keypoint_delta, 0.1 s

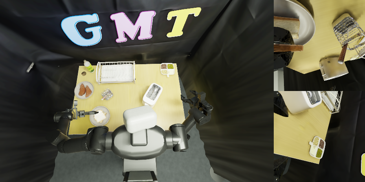R 434 1050 360, -34 57 75, 91 0 42, 92. L -401 1192 201, 91 39 16, 42 -86 -29, 10. Camera 1287, -1 94 34, 100 1 0

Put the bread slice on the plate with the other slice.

L500505499498503503503495500
